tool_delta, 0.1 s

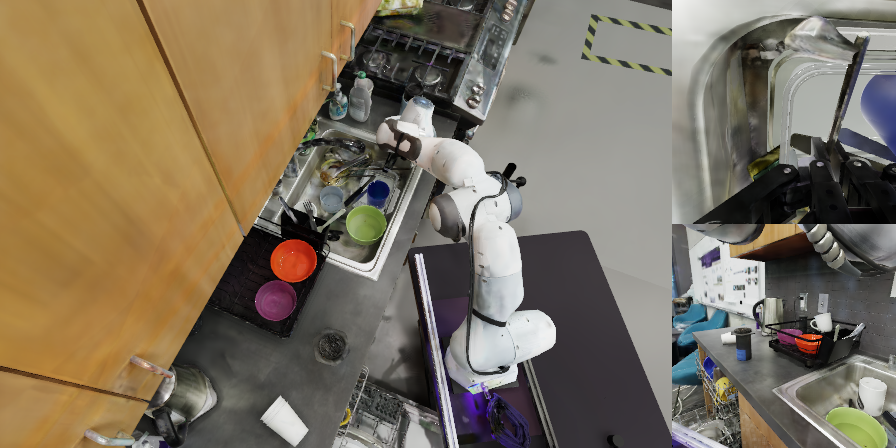R 183 1337 915, -23 97 -6, -32 -13 -94, 8. Camera 1445, 0 89 46, 100 0 0

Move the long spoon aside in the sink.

R500500500500500500493
